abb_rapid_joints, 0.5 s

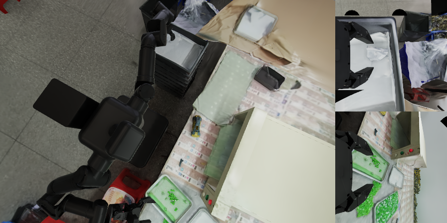R joints 55 -40 -43 -147 -60 40 0, 368 -332 146, 77 25 -59, 28 -96 -3, 108. L joints 108 61 43 -40 130 48 -20, -204 824 52, -5 16 -99, 99 -12 -7, 91. Camera 228 74 1249, -9 16 -98, 87 50 0
T_ROB_R: MoveAbsJ [55.2,-40.2,-43.1,-147.3,-59.8,40.3,-0.2], vmax, fine, tool0;
T_ROB_R: g_MoveTo 107.8;
T_ROB_L: MoveAbsJ [108.0,61.1,42.8,-40.4,129.5,48.1,-20.3], vmax, fine, tool0;
T_ROB_L: g_MoveTo 91.1;

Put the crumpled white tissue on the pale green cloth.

T_ROB_L: MoveAbsJ [82.9,66.8,19.6,-23.1,124.2,50.1,-27.2], vmax, fine, tool0;
T_ROB_L: g_MoveTo 77.2;
